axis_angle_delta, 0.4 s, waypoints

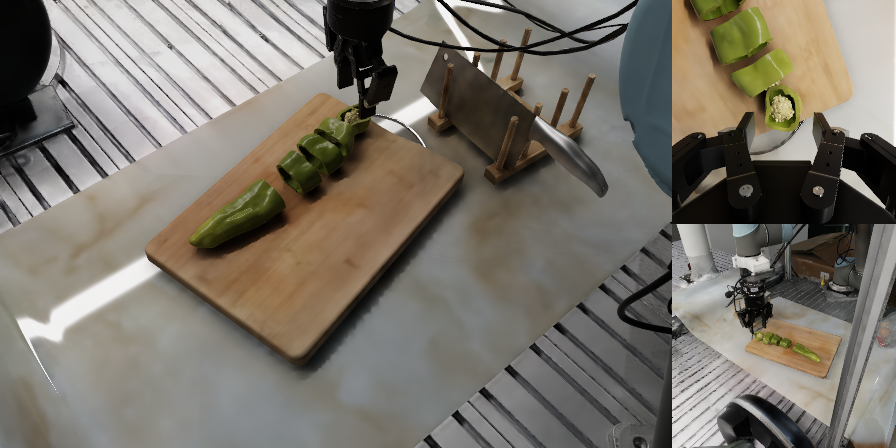R 629 -72 72, 0 0 -100, 97 -24 0, 54. Camera 136 399 712, 45 -40 -80, -65 -76 1

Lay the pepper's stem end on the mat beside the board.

position: -0.2 0.0 -3.5; rotation: 0.01 0.04 -1.00 1.3; gripper: 5.4
